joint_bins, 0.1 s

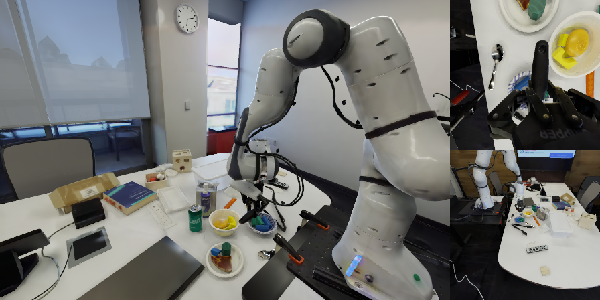R joints 26 29 -17 -147 53 170 46, 396 -12 120, -2 0 -100, 100 3 -2, 35. Camera -1 556 657, 68 -65 -34, -68 -73 4

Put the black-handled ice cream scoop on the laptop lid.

134 128 128 128 127 128 133 1
